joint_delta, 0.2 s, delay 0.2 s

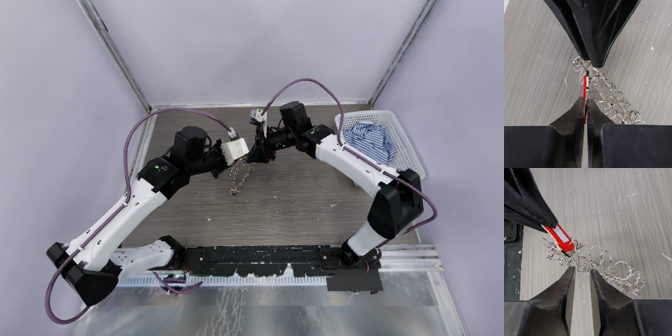R joints 34 95 80 -22 -51 -14, 283 37 234, -2 93 -37, 96 -8 -26, 16. L joints -35 64 65 -34 16 33, 256 87 261, 49 -69 -53, -87 -37 -32, 4. Camera -112 15 856, 49 2 -87, 0 -100 -3

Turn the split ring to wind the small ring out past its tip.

R500500500500500500501 L500500500500500500496
